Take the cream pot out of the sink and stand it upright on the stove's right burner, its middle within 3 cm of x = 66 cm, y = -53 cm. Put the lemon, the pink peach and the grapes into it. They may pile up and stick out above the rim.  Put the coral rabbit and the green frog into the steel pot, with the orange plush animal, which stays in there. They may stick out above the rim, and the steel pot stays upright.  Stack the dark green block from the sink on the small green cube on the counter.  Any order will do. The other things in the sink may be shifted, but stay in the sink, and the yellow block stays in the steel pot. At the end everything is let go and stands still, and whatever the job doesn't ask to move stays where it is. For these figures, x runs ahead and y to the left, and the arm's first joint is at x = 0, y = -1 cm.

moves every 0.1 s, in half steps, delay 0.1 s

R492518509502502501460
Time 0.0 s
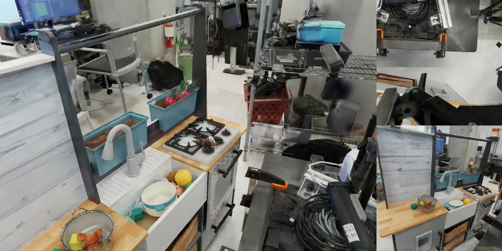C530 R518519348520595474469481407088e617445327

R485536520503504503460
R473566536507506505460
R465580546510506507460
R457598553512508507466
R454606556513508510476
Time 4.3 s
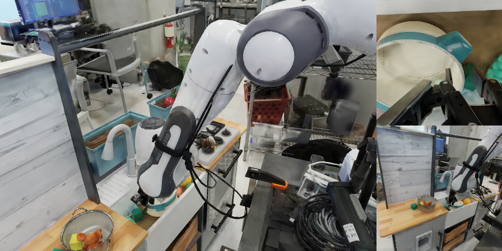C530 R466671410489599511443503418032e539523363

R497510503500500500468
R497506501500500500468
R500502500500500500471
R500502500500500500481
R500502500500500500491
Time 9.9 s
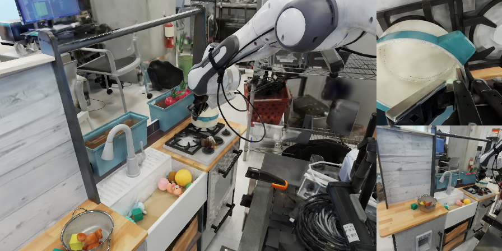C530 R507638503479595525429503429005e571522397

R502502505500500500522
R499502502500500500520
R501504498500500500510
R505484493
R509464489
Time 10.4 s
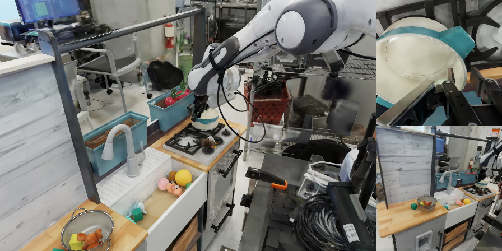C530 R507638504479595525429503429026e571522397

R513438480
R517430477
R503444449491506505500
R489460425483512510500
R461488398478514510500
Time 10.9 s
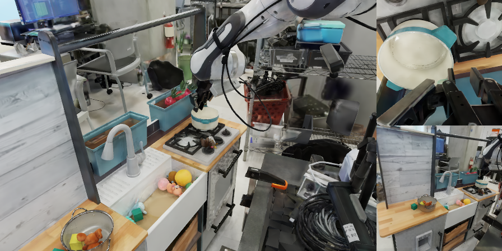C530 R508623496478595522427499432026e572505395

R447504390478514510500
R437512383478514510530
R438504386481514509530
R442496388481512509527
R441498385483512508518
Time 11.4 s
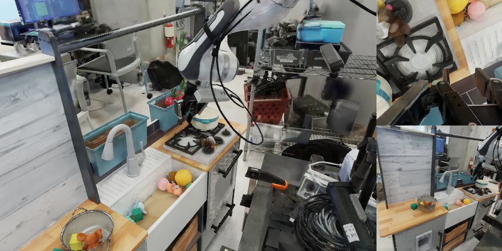C530 R493623467472596506420479444042e569494389

R444510388483514508509
R443516390483514508500
R442528392483512508500
R443536395485510509500
R445556400487510510500
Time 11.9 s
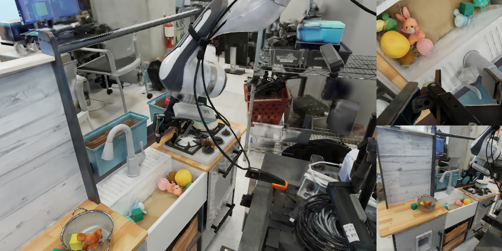C530 R478627437465594494416466458056e565492383

R447566405488510508500
R452576418489510506500
R454576426489508506500
R461572439491506505500
R467566451493506506500
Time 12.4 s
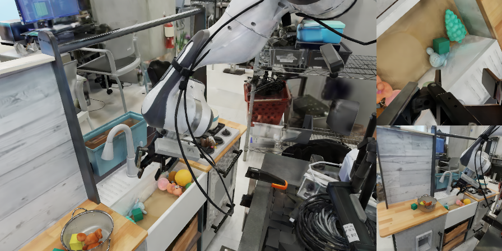C530 R465648411459590486415457470056e557505384

R470550463496504505500
R475542467496502505500
R485528480
R488520486497502501500
R493508495
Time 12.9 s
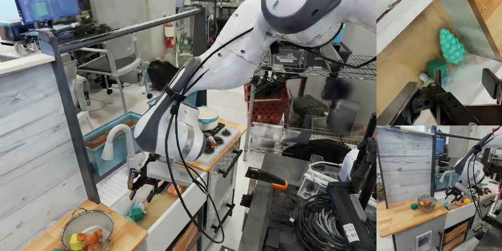C530 R460658404457589484415454474056e554516384

R494502498
hold
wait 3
R491516496
R481534494
R471556492
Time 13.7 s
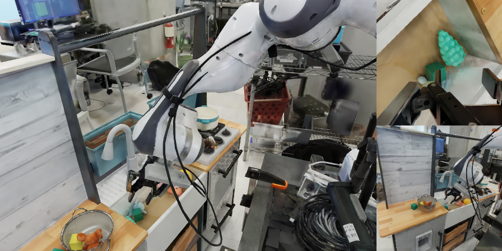C530 R459660403457589483415454475056e553519383

R467564490
R469556491
R474548495
R479534498
R483530499
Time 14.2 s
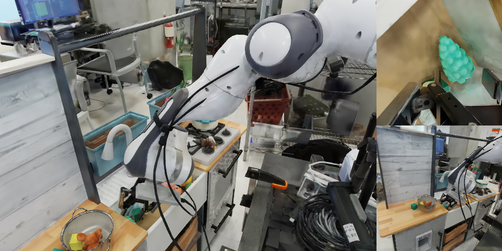C530 R451675400457589484415454474056e548534378

R488520497
R492516499
R496508500500500500460
R497504501500500500460
R499502502500500500460
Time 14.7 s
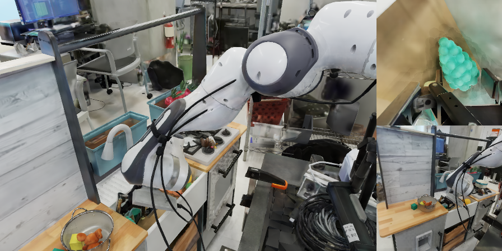C530 R450678399457589484415454474049e547539375

R500500500500500500460
R500500500500500500460
R500502500500500500460
R506480502
R511458505
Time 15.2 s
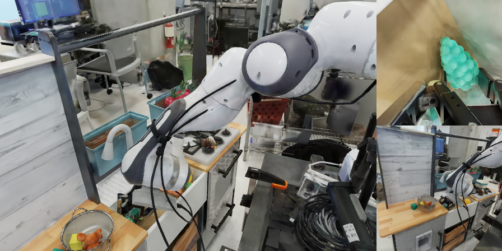C530 R450678400457589484415454474044e547538376

R518430508
R522418510
R531412524503498499490
R536408537505498498490
R544406558508498497490
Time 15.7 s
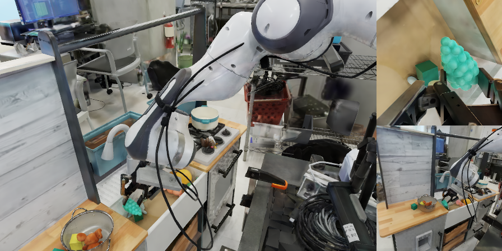C530 R454659405457589485415454473044e551520380

R549406569511498496490
R552410577512498497490
R550410576513498495490
R554422582511498494490
R555430589511498494490
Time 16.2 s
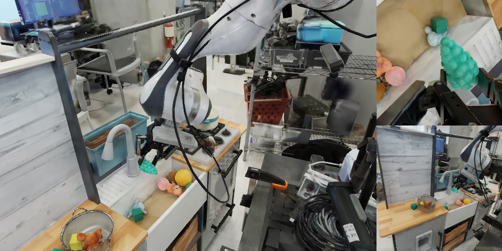C530 R466635425460591494414460468044e558498382

R560446598513498495490
R563458601515498496490
R562472603515498496490
R562480608516498494490
R561492611516498494490
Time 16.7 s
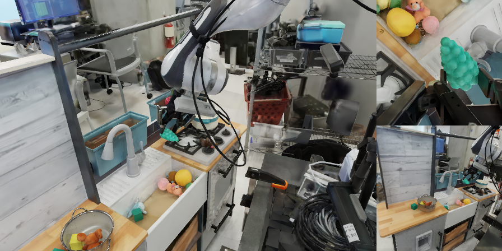C530 R482622453464593506413469462044e565491384

R558498612515498496490
R560504613517496496490
R562502614517496496490
R558502612515498496490
R556504612516498494490
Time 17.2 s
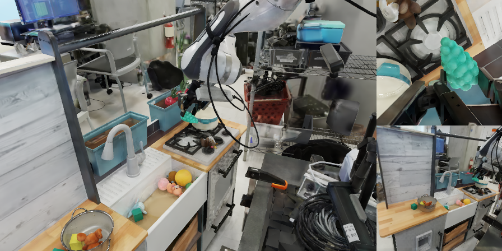C530 R499622484468593520413479456044e570497391

R552508601515498496490
R545510592514498497490
R537512575512498497490
R531510565511498496490
R520510545507498499490
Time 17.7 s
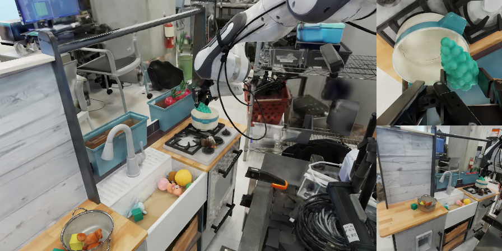C530 R513624508471591531413489453044e574509397

R515508537504500500490
R508506517
R498502504
hold
hold
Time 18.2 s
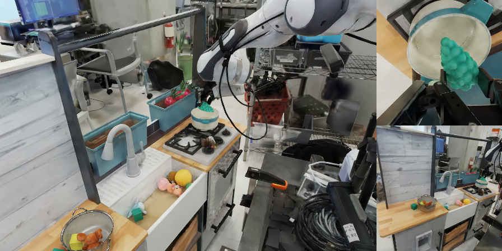C530 R515626513472590534413490452044e575515399

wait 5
R501520498
R500540496501498498490
R499556497
R497554503
R498540506
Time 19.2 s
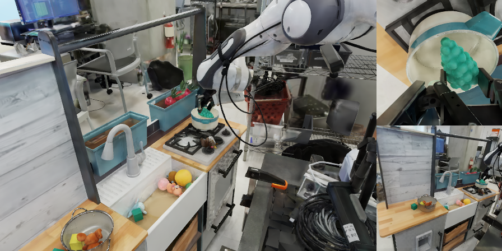C530 R516636512473590534413491452044e574521399

R498532506
R497522501
R497518501
R497508503500500500514
R498504504500500500514
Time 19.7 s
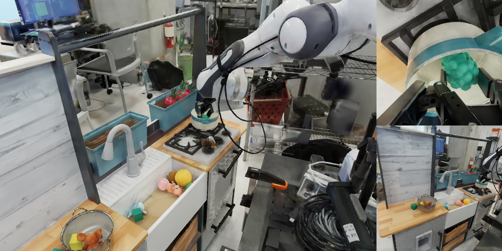C530 R515641512472590534413491452044e574527400

R499502502500500500514
R500502500500500500508
R505484493
R511466485
R517440475
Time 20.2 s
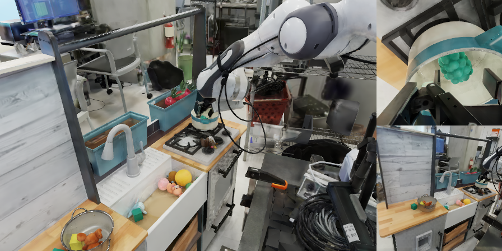C530 R516639512473590534413492452058e574524399

R520432469
R513446449495512496500
R502464431493524491500
R468490403492534483500
R448504388492538483500
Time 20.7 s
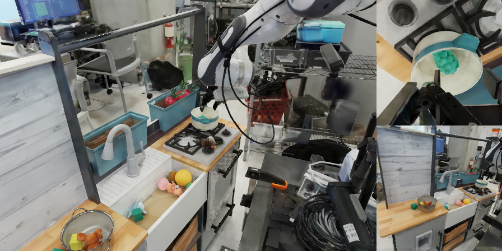C530 R518626500480592533407493463058e570504392

R445510385492538483529
R452504390492536483529
R455512393491534485526
R452524394493532486516
R457550403495528487507
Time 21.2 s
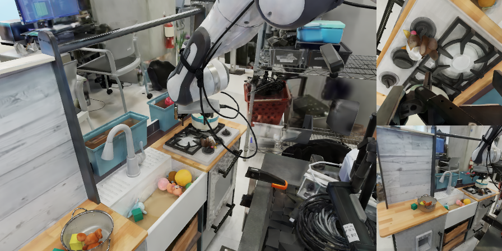C530 R503629469503596527400504496083e547500369

R458562410494524489500
R462564427495520491500
R467560440494518493500
R474552454496514494500
R478548460498510495500
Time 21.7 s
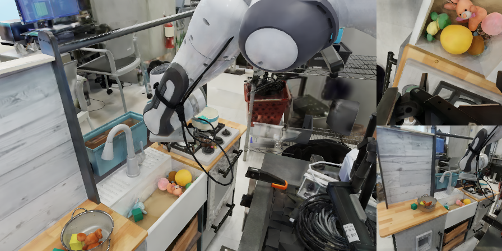C530 R493644448516597520402513516086e538510357

R485534474499506497500
R488526482498504499500
R496510494
R498504499
hold
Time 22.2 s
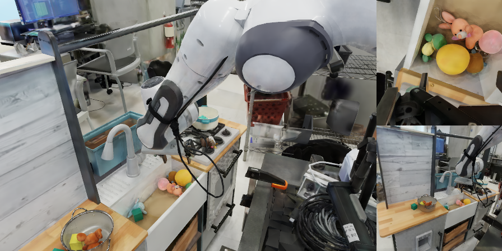C530 R490651442519596518403515520086e536517356

hold
R499502497
R499504497
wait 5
R503518503499500497500
R508536506497500497500
R512558512495500496500
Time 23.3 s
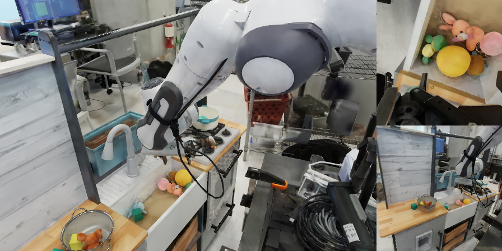C530 R491653442520596517403516520086e536519357

R514566513
R510558513
R507548509498500499500
R504534506
R504528506
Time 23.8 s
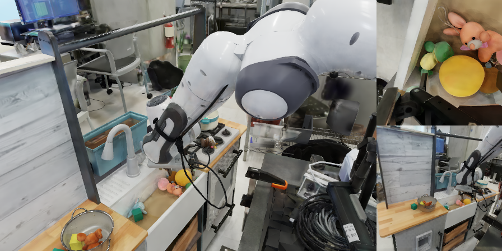C530 R494668445522596515404519520086e538531362

R503522503
R501516503
R499508502503500499460
R501502503503500499460
R501500503503500499460
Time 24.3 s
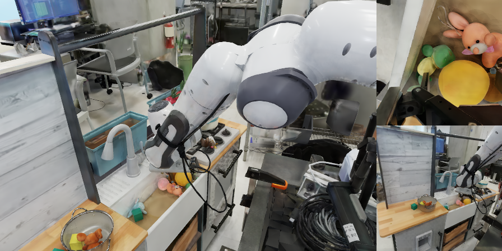C530 R495672445522596514404519520079e539536363

R501498503500500500460
R501498503500500500460
R502498501500500500460
R500500500500500500460
R501500498500500500460
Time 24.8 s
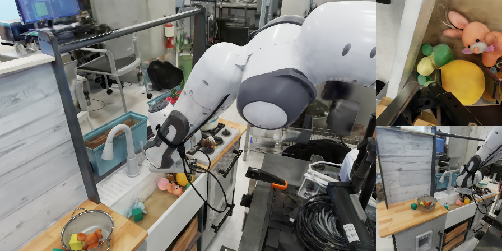C530 R495672446522596515404519520054e539535363

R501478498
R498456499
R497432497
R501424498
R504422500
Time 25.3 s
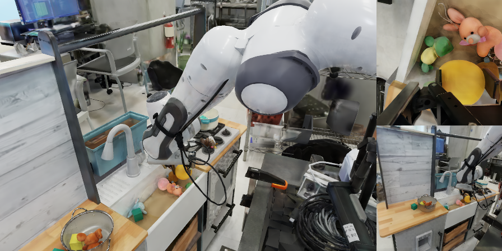C530 R494663445521597515404518520053e538527362

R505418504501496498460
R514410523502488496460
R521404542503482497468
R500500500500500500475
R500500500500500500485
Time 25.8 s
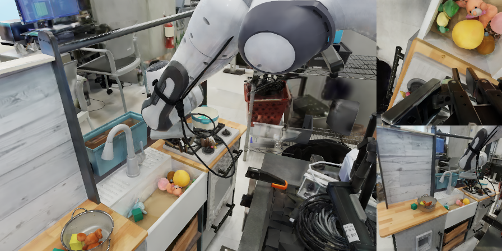C530 R496641450522596517403519513010e538511359

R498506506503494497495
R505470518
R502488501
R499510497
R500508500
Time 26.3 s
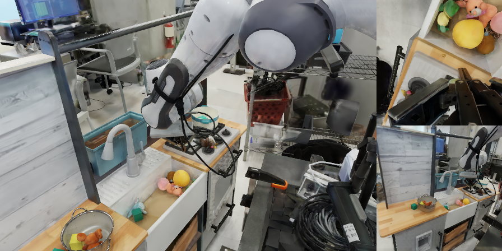C530 R496641450522596518403520512000e539510359

R499496502
R499494502
hold
hold
hold
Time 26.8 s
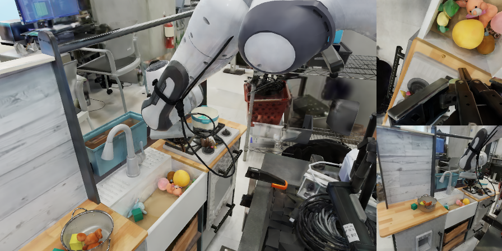C530 R496641450522596518403520512000e538511359

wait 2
R495514491500502504540
R487528484499504506540
R485538478501506507540
R482538481502506505540
R484540482502506505540
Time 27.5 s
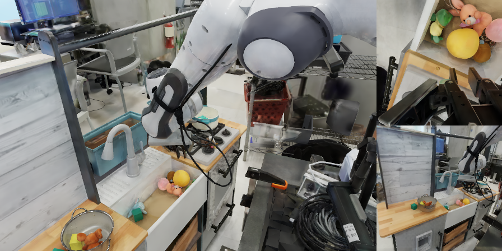C530 R493647447519597518403516515026e538514359

R486544483501506507540
R492556492502504505534
R497564501500502504525
R502568510501502503516
R505564513501502503506
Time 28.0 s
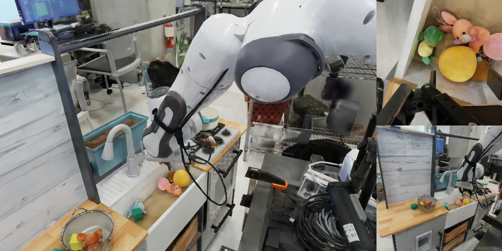C530 R492662444516597518403512519071e537524360

R504548511
R501536507
R501522507
R500518504
R499510502500500500460
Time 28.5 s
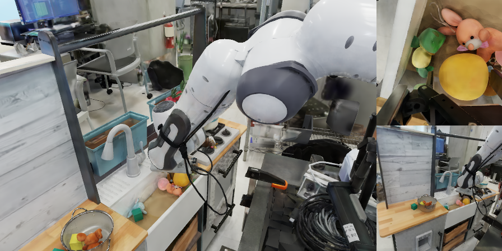C530 R493672447515597519403512519073e539534363

R498504499500500500460
R500500500500500500460
R500500500500500500460
R500500500500500500460
R500500500500500500460
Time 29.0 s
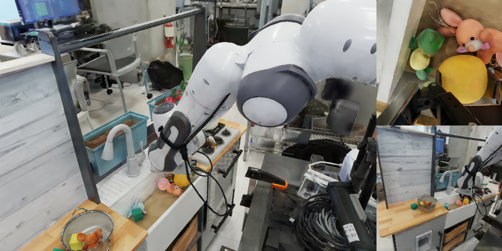C530 R493673447515597519402512519055e539535363

R497480497500500500460
R494460493
R492432488
R495420487
R505410504502492496490
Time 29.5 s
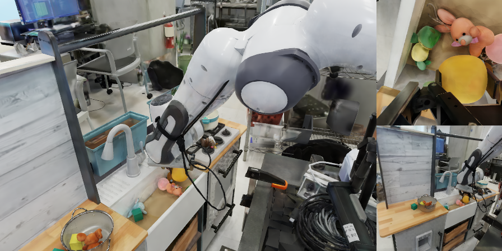C530 R491664446515597519402511519055e538527362

R512402523502484494490
R525398548502478494490
R533398560502474494490
R540406574504470495490
R540414578505466493490
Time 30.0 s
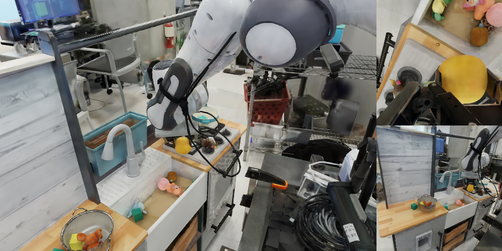C530 R496638457515596524401515500055e541509362

R544434589507462494490
R547450599507458494490
R551472609507454494490
R548482610505454493490
R546494611505454493490
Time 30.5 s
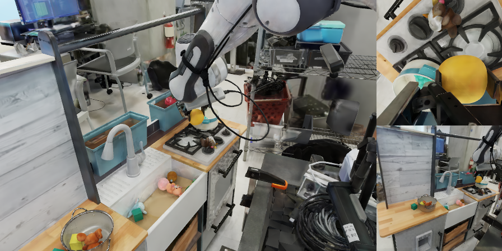C530 R509623483509593535410523464055e550502373

R544504610508454492490
R538510599507458494490
R533512586506462496490
R524510569503470497490
R521512562503474497490
